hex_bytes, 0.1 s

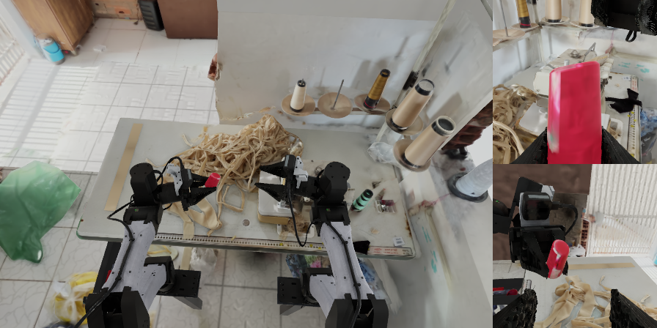R 45 670 366, -97 0 23, 23 -5 97, 48. L -95 733 373, 96 7 26, 26 -3 -97, 28. Camera 1000, 1 86 52, 100 -1 0

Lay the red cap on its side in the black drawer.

8017FE7F07F77F580478C77B7C87908BC7AB798CF8
